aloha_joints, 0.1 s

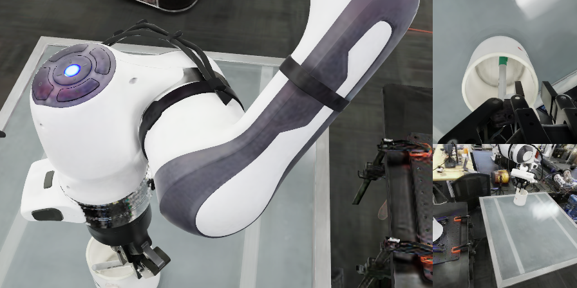R joints 0 29 22 -109 -13 136 -29, 587 228 115, -1 3 -100, -84 54 3, 27. Camera 438 462 719, 9 -59 -80, -99 -15 0
[-0.002, 0.511, 0.384, -1.909, -0.220, 2.378, -0.506, 0.31]

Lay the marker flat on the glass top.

[-0.058, 0.455, 0.408, -1.961, -0.146, 2.459, -0.528, 0.30]
